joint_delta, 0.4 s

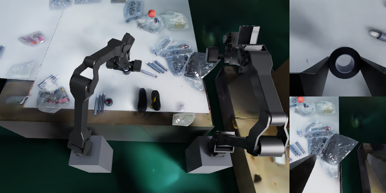R joints -1 71 74 -45 -1 -1, 354 -314 281, 75 0 -66, 0 -100 0, 86. L joints -23 124 100 -53 -4 -15, 434 136 60, 23 -2 -97, -13 -99 -1, 44. Camera -181 19 851, 49 1 -87, 1 -100 -1

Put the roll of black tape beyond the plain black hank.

L377502506485474379456
